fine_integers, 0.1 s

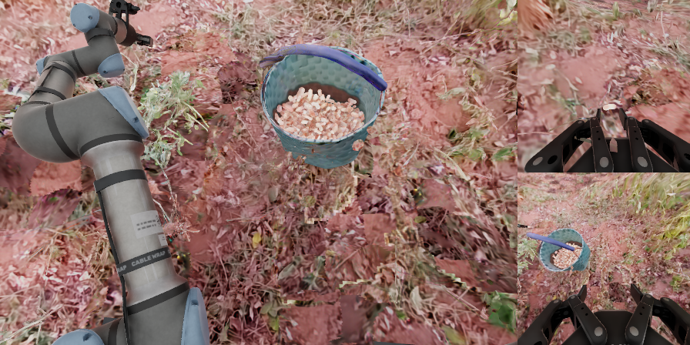R 373 -360 485, 51 2 -86, 2 -100 -1, 88. L 1003 530 66, 63 -12 -77, -19 -98 0, 41. Camera 75 6 813, 47 6 -88, 8 -100 -3
37302,-36005,48530,-30149,-195,-8196,8758,100302,53006,6632,28817,-2794,10474,4074

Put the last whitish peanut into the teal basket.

37303,-36005,48529,-30149,-195,-8196,8760,100748,52792,6507,29253,-2192,10246,4891
